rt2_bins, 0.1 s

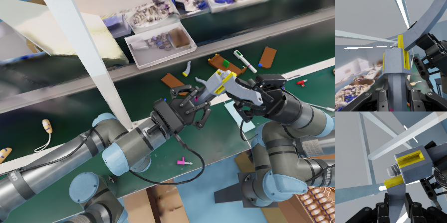R 160 -113 654, 11 89 45, -41 45 -79, 31. L 206 -70 573, 58 -81 9, -78 -58 -23, 32. Camera -80 39 1008, 46 1 -89, -1 -100 -2

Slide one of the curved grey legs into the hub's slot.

0 128 128 128 128 128 128 255 128 128 128 128 128 128 255
